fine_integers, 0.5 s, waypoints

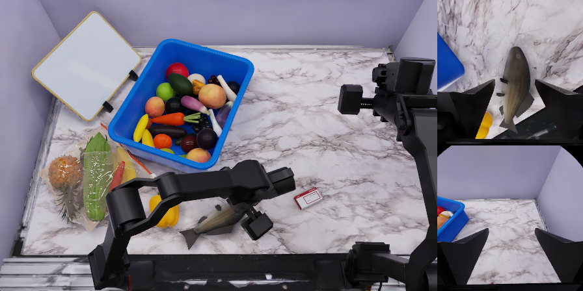R 354 -314 281, 78 -3 -63, -4 -100 0, 86. L 158 -5 45, 15 11 -98, -77 -61 -19, 71. Camera -165 41 948, 49 0 -87, 1 -100 0
35401,-31434,28112,28233,-541,13431,8600,15832,-482,4537,-26739,12948,-1364,7081

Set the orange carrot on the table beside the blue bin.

35404,-31438,28124,28227,-538,13436,8600,21043,3392,16041,-28949,2189,-3797,6716
